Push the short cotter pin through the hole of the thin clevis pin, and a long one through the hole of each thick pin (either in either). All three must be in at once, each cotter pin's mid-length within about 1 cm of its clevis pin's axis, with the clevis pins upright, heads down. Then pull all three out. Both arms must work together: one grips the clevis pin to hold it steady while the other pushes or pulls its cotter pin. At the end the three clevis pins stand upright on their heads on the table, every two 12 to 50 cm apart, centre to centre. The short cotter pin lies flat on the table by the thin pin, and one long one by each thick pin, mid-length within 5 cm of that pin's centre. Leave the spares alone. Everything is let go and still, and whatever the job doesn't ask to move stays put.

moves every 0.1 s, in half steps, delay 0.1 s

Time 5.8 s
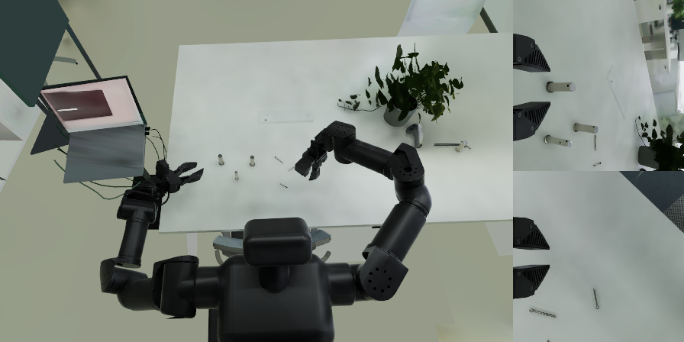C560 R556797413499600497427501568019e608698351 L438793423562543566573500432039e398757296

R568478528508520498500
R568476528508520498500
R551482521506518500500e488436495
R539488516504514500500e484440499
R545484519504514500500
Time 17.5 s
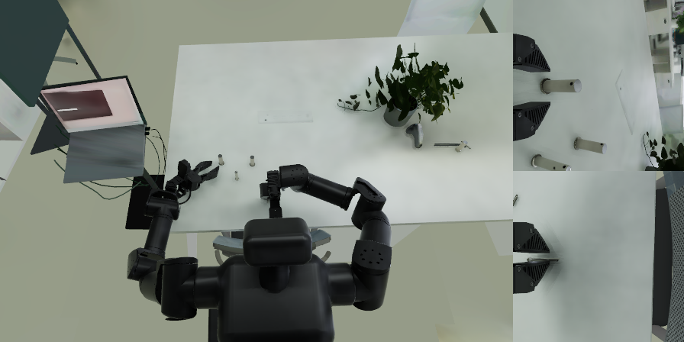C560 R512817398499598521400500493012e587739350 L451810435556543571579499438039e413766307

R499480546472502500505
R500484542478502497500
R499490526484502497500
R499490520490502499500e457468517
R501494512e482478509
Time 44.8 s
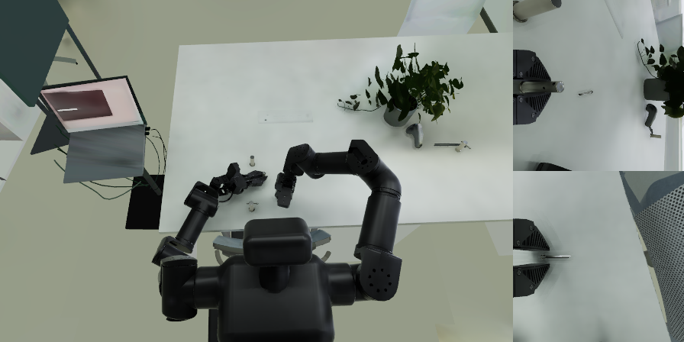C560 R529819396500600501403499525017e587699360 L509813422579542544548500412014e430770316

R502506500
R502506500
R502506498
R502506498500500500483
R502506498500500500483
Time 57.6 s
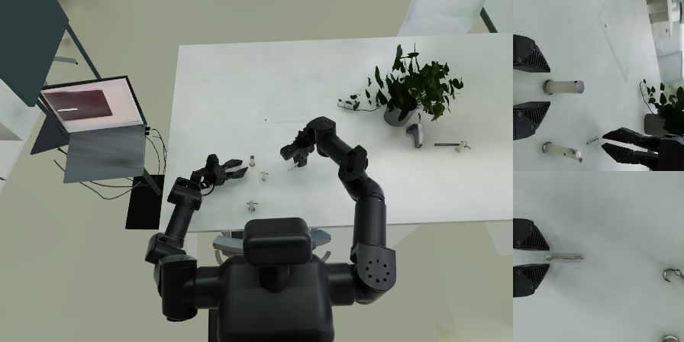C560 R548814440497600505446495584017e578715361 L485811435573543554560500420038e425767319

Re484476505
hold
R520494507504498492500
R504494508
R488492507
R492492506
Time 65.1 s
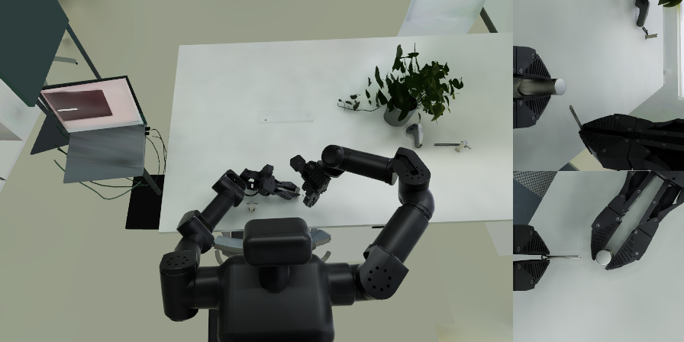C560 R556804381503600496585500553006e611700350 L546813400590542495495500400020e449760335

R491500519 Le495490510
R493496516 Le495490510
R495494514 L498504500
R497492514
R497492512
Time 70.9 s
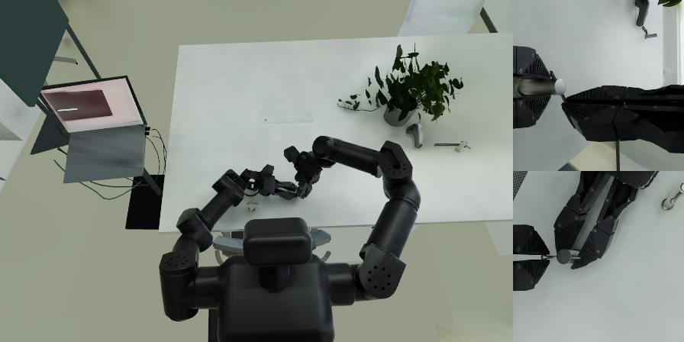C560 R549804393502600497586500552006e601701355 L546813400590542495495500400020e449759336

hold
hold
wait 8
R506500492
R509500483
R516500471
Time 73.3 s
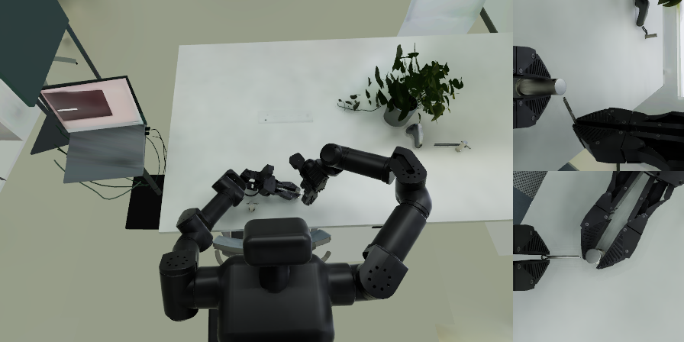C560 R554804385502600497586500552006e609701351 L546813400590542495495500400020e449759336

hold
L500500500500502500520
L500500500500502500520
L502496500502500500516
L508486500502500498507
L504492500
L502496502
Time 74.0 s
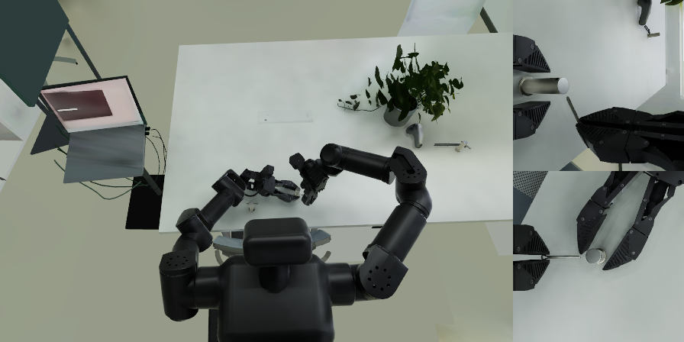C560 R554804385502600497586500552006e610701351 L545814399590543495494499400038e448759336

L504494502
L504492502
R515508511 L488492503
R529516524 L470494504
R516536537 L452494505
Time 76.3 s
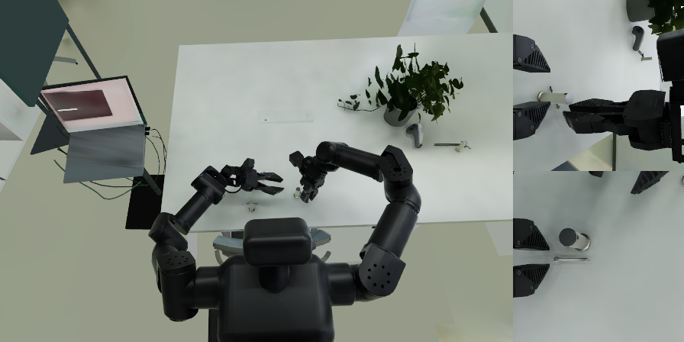C560 R555806392503600496586500551017e600703355 L522801406590543512514500401038e424759328

R443406547504466502500 L402496532500460500500
R405444564504448502500 L408506531500462500495
R388478577504438502500e370480540 L419512527500468500500
R376496569502436502500e365476528 L441528519500476500500
R380494575504430500500e367472516 L457540515500482500500
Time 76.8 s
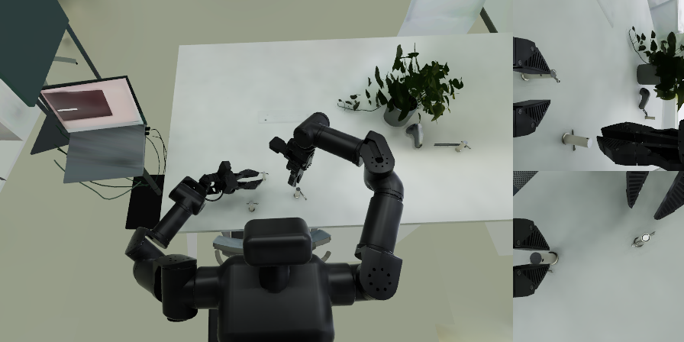C560 R535795406501600498557501582017e582696361 L500803415581543540544500410033e411760316

R386492575504432500500e378480507 L480546507500490500500
R396496568504434498500e390494500 L498544504
R431514548504454498500e424514498 L512526503
R465530526502476498500 L516514503
R491534511500492498500 L512502503
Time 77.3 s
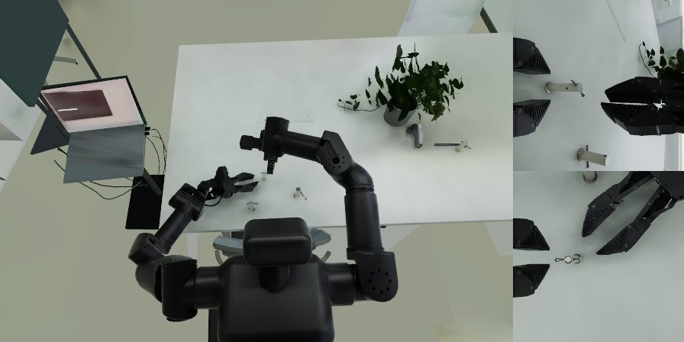C560 R515796420500600500517500598017e561695362 L498811416579543543548499412033e412762314

R496528502 L506496504
R498516502
R498506502e504512502
Re504508502
R494502496
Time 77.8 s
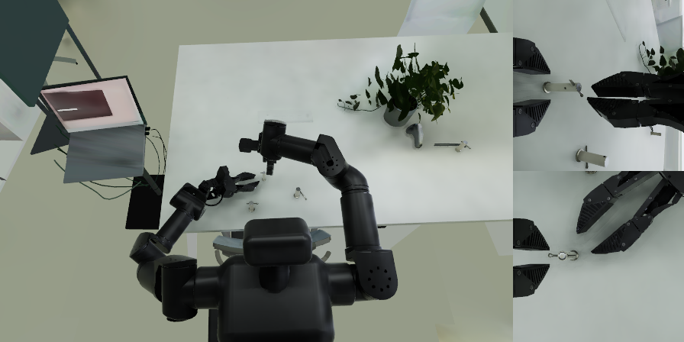C560 R514800421501600500515499599017e559699362 L499811417579543543548500412033e413762315

hold
hold
hold
hold
R500512502 L514502507
R500526502 L527506514
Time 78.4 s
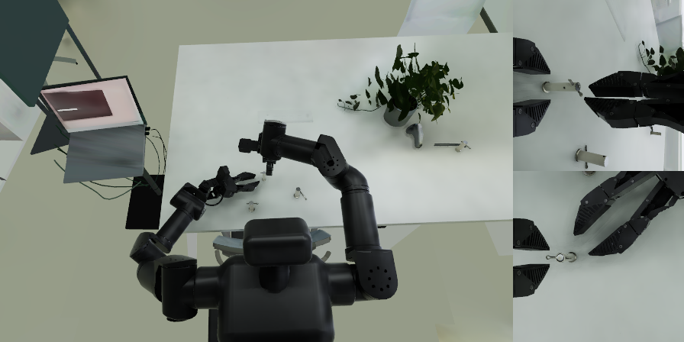C560 R514801421501600500515500599017e559700362 L500811417579543543548500412033e415763316

R500526500 L541506520
R500522498 L544510526
R500510500 L535508520
R500504500e506516502 L521506513
Re506514502 L506502506
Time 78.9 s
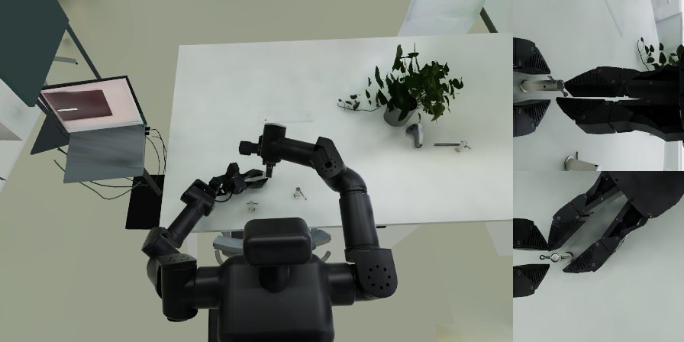C560 R514805421502600501515498599017e559703362 L510813422580543543548500412033e422764321

R496504494
R500502498498500500483 L498500500500500500467
R500500498500500500483 L498500500500500500467
R500500502502500500489 L498500500500500500478
L498500500500500500487
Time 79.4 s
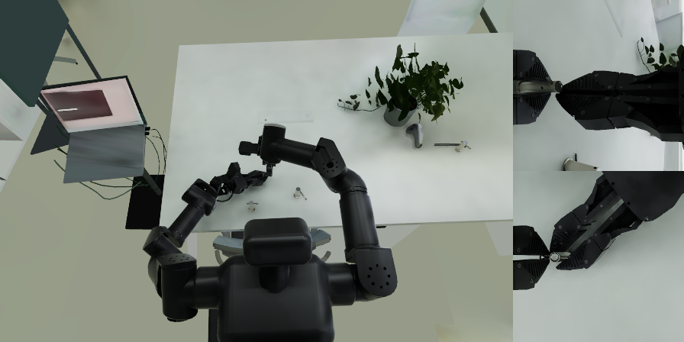C560 R514805420501600500515499599005e559704362 L510813422580542543548500412013e422764321

L498500500500500500487
L498500500500500500487
R508500500
R514500499
R528500496
R538500496
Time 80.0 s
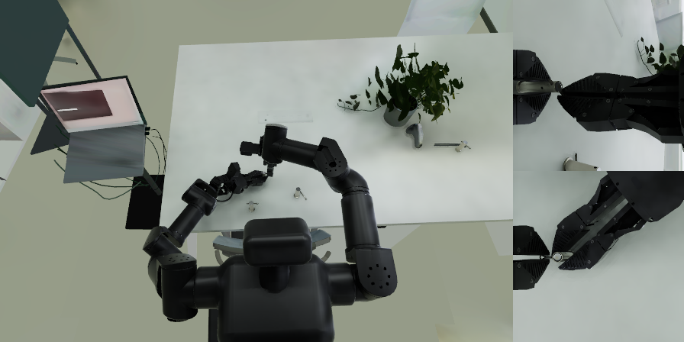C560 R516805420501600501515499599005e562704362 L510813422580542543548500412013e422764321

R534498496
R524498497
R512498497e516508501
R506498500e508510500
R496502494
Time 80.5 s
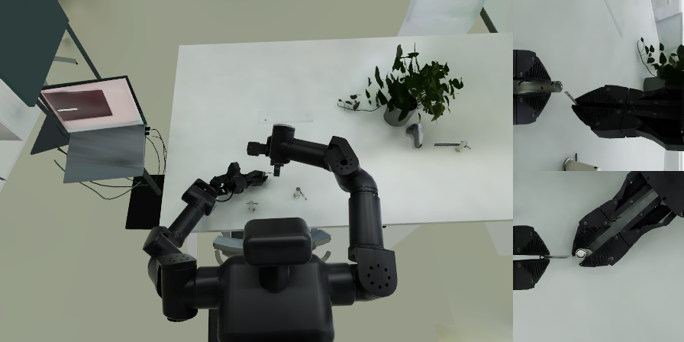C560 R522805420501600501515499599005e568703363 L510813422580542543548500412013e422764321

R498502496
hold
hold
L500500500500500500519
L500500500500500500519
L500500500500500500516
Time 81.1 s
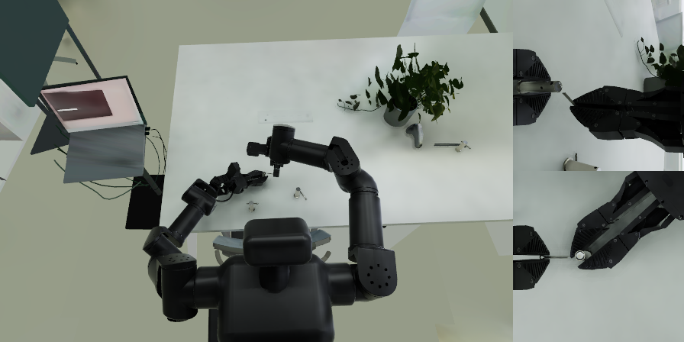C560 R522805419501600501515499599005e568704363 L510813422580542543548500412025e422764321

L500500500500500500507
hold
hold
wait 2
R501506516 L488498493
R504512532 L473496486
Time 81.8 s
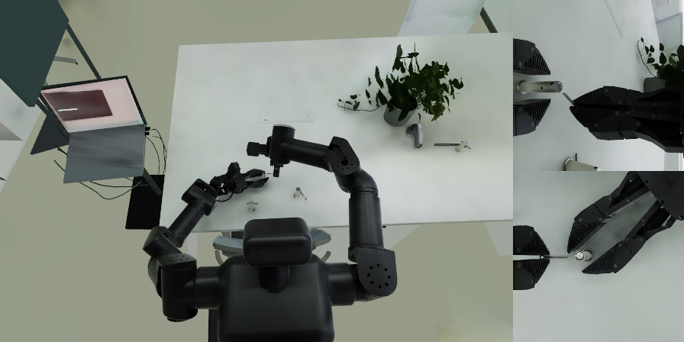C560 R521805420501600501515499599005e567705363 L509813422580542543548500412031e422764321

R494534530 L461494478
R479554521 L458492474
R478556505 L469494480
R490550501 L481494487
R500534500 L496496492
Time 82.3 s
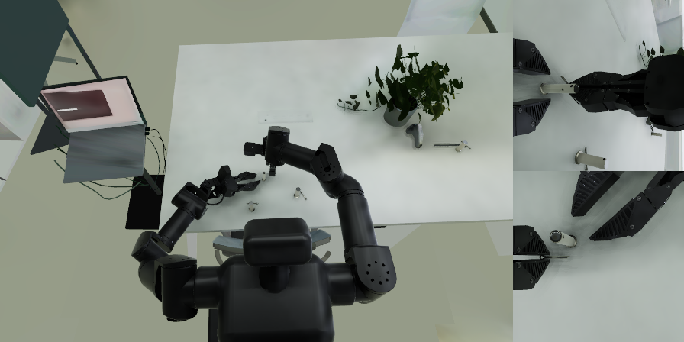C560 R518816426500600501515499599005e558712361 L500811417580543543548500412031e414763316

R502522498
R502510502e502518498
R502504502e504514498
R498502494
R500500498
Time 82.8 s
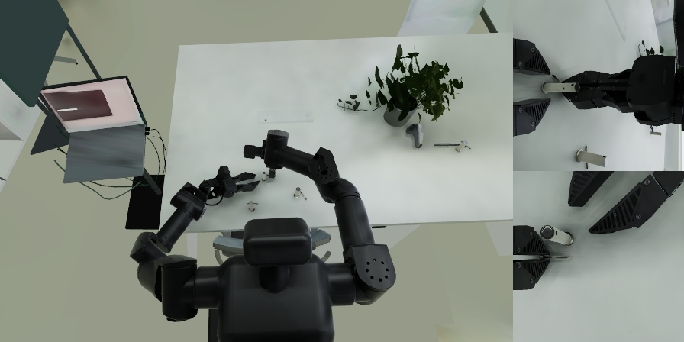C560 R518819425501600501515499599005e557716360 L500811417580543543548500412031e413762315

hold
hold
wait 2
R500500500498500500514 L500480500
R500500500498500500514 L500460500
R502484502500500500511 L489426485500502500500
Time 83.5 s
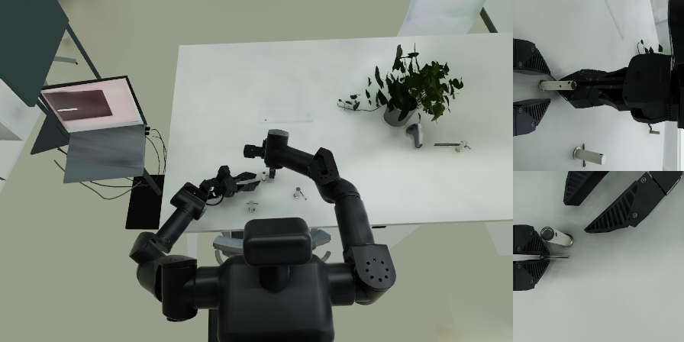C560 R518818425501600500515500599013e557715361 L500808416580543543548499412031e410760313

R502466500500500500505 L480400467500504500500
R500422502 L459432422502508502500
R496390500 L447478383502512502500
R476408457502494502500 L440508367498514502506
R459440412502490502500e552470505 L442504367500514500506
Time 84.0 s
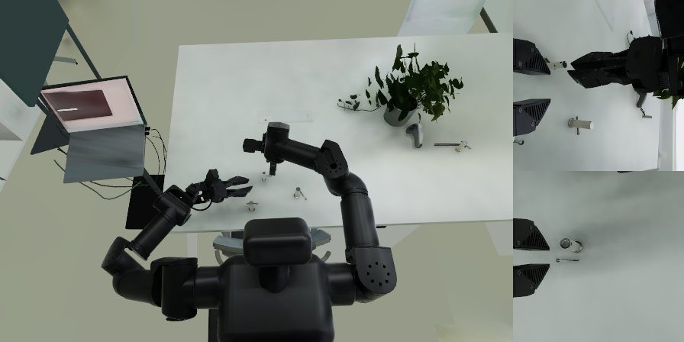C560 R517802421502600501515499599017e563708362 L489794395583542537540500409033e395752302

R445472383498486502500e538498502 L454538398500510500505
R443488379498486504500 L468574428498506502500
R451498387496488502500 L484582463
R456498400496490502500 L495578488
R463500422498492502500 L510546503e528540498
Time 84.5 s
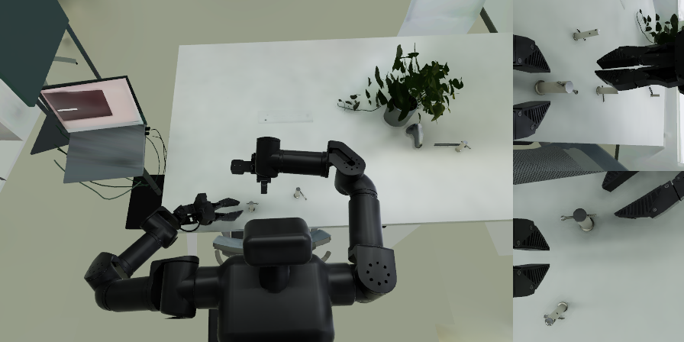C560 R507799396502600501506499600017e569707363 L482806379584543533536501407037e389747292

R466502434498492502500e488500501 L514524505
R480506459e490486501 L506506508
R491506486 L500504504
R498506496
R498502494e500494500
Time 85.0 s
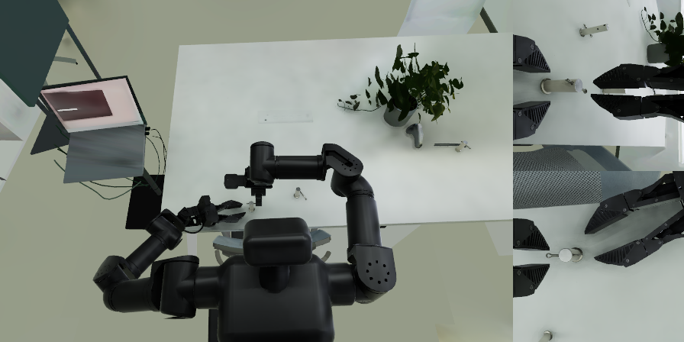C560 R502800384501600501501499600017e567709362 L485811380585542533536500407037e393752292

Re500490500
R498498504
hold
hold
hold
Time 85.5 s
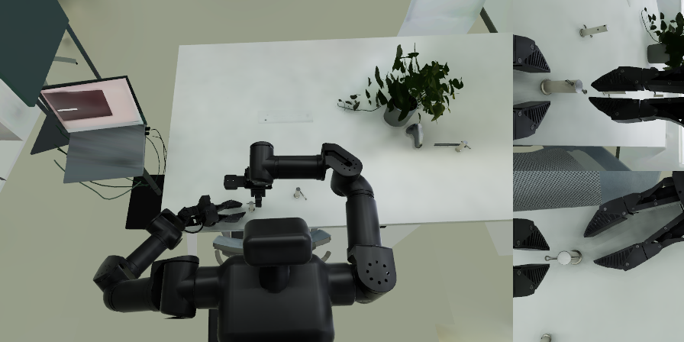C560 R501800384501600500501500600017e566708362 L485811380584543533536500407037e393752292

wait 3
R502514500 L514502505
R502526500 L529504510
R504528500e500492500 L545506515
R502522500e498484502 L551508519
R504508506 L539506516
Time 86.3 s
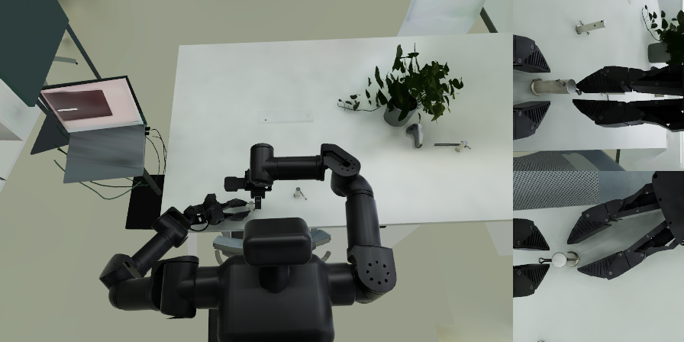C560 R501805384500600500501500600017e566708362 L493813383584543532536500407037e396756294

R502502502 L523504511
L508504506
Re500488500 L504500500
R500500500500498500483e502488500 L500500500498500500463
R502498506500498500483 L500500500500500500463
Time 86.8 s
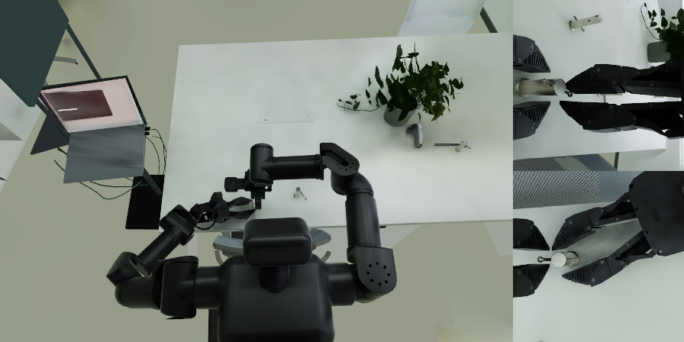C560 R501805384501600500501500600014e565706363 L496813385584543532536500407032e399758296

R500500500500500502489 L500498500500500500473
R502502500500500500495 L500500498500500500481
R500502496498500500495 L500500498500500500481
R500500500500500500495 L500500500500500500481
R510500499
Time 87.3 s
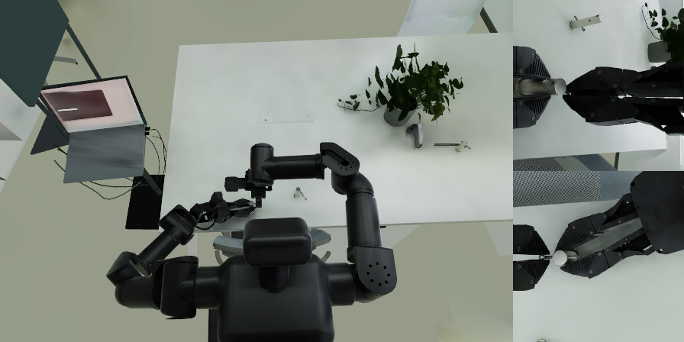C560 R502805384500600500501500600006e566706363 L496813385584543532536500407019e399758297

R520500499
R534500500
R544500499e538474500
R540500500e534472500
R538500502
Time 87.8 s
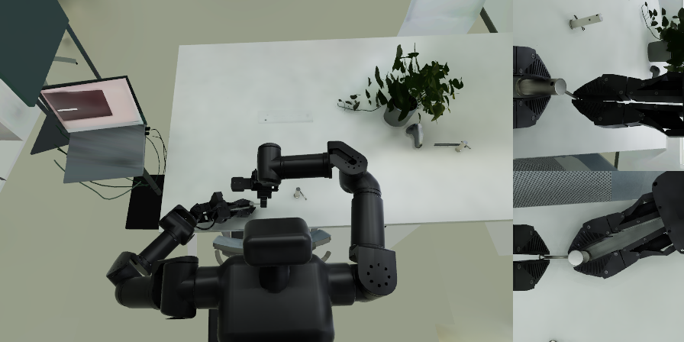C560 R509805384500600500501500600006e572704363 L496813384584543532536500407019e399758297

R518500501
R508498502
R500498502
hold
hold
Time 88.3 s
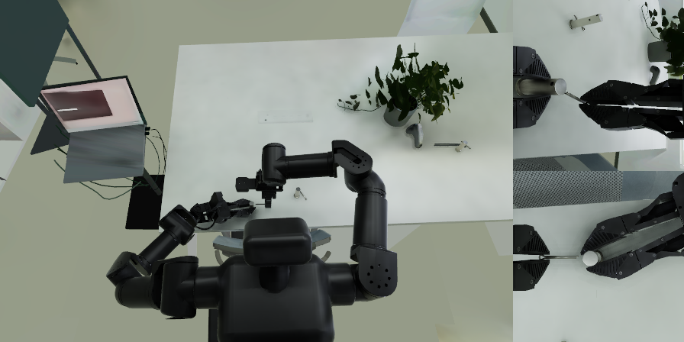C560 R511805384501600500501500600006e574702362 L496813384584543532536500407019e399758297

L500500500500500500520
L500500500500500500520
L500500500500500500516
L500500500500500500507
hold
hold
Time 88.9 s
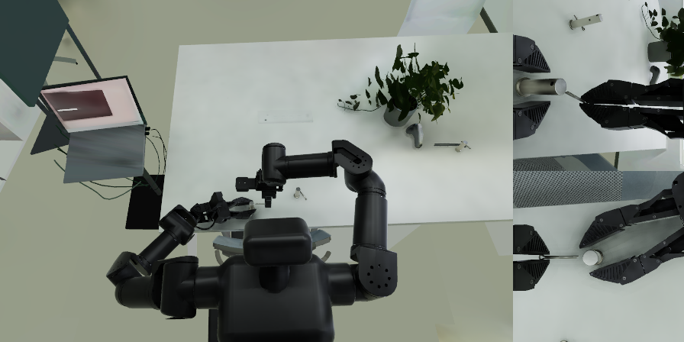C560 R511805384501600500501500600006e574702363 L496813384584543532536500407037e399758296

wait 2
R499506518 L486496495
R498512538 L471494490
R480532531 L459492482
R461550516 L455492479
R466556498 L465494484
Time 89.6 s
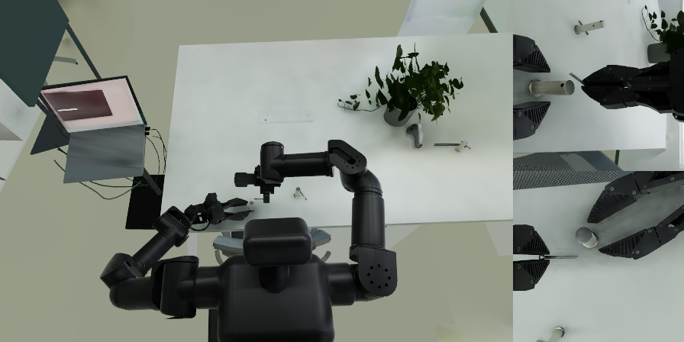C560 R508809391500600501501499600006e571703363 L489812382584543532536500407038e396755294

R482552495 L479496489
R494538494 L492496492
R498526492 L498500496
R500514496
R500506496
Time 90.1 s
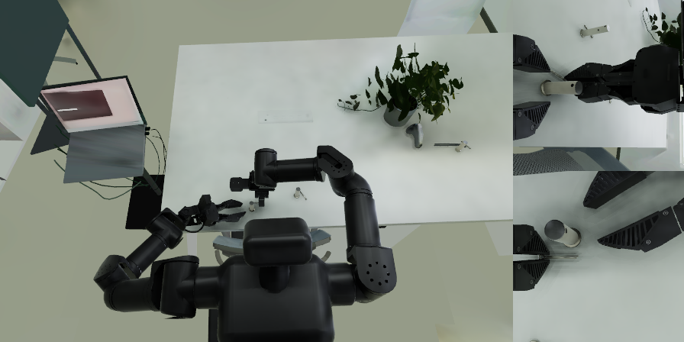C560 R505818390500600500501500600006e565709362 L485811381584543533536500407038e393752292

R500504496
R500502496
R500502496
R500502496
R500502496
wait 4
R500500500500500500514 L496490498
R500500500500500500513 L492480496
R500482500500500500510 L486474499
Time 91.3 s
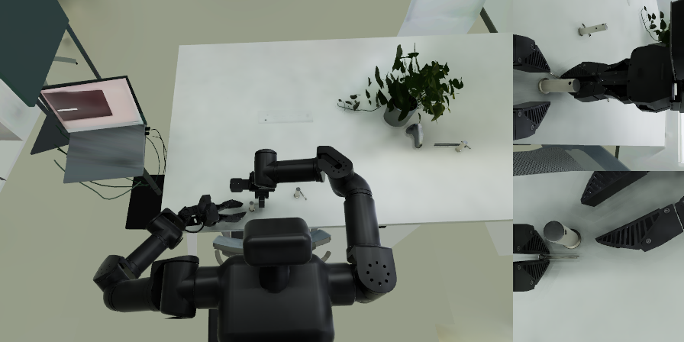C560 R505818390501600500501500600014e565708362 L485809380585543532536500407038e392751292

R500464500 L486474499
R506432506 L486470497
R514410507 L486468495
R517412511 L488474497
R517426509 L488480497
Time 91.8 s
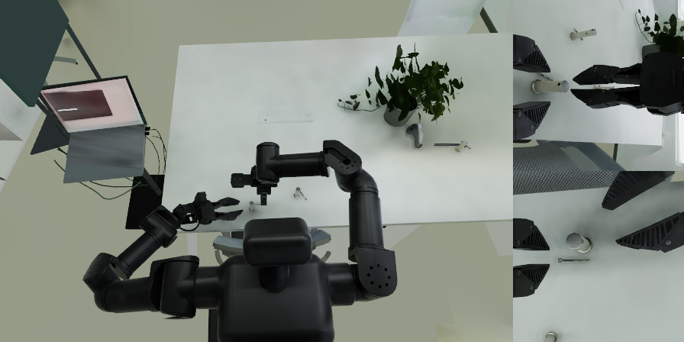C560 R508803389501600500501500600017e569701363 L482801379585542532536500407038e388745291

R512450505 L490486497
R506466506 L492488498
R504484504 L496494500
R500492504 L496500500
R500496502 L496502500
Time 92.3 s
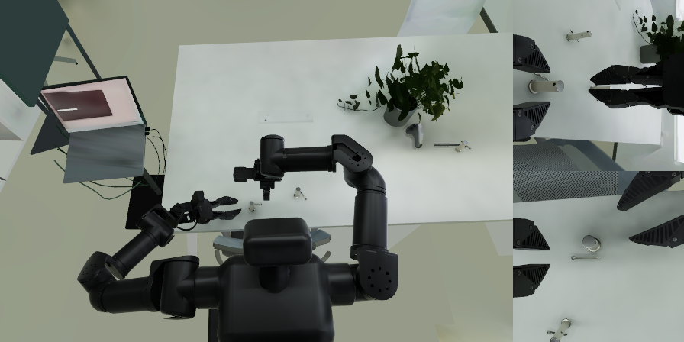C560 R510796390501600500501500600017e572696362 L481798379585543532535500407038e386742291

R500496502
R498496504
R498496504
R498498504
R498498502
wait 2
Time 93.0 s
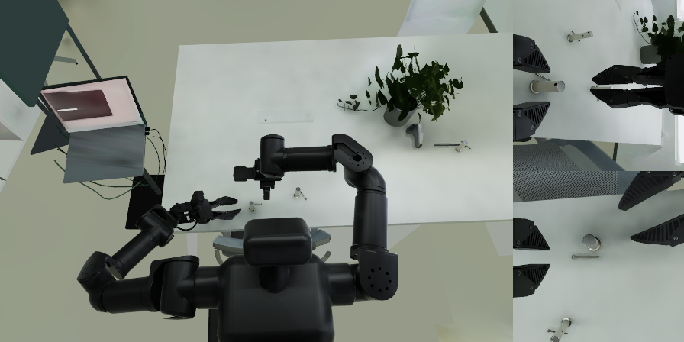C560 R510796390501600500501500600017e572695362 L480798379584543532536500407038e386742291

hold
hold
hold
hold
hold
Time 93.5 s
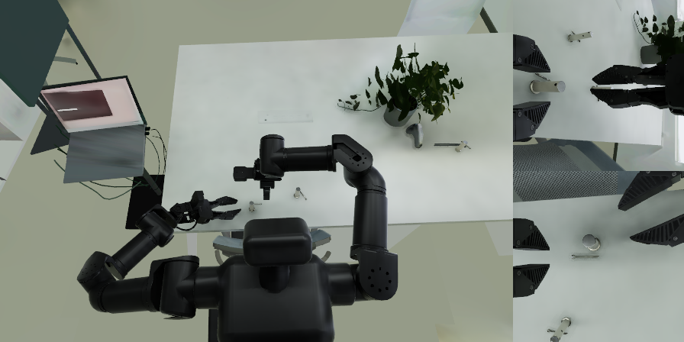C560 R510796390501600500501500600017e572695362 L480799379584543532536500407038e386742291

hold
hold
hold
hold
hold
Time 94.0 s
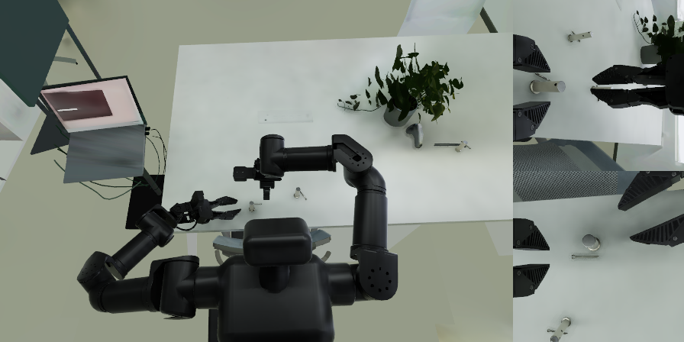C560 R510796390501600500501500600017e572695362 L480799379584543532536500407038e386742291

done
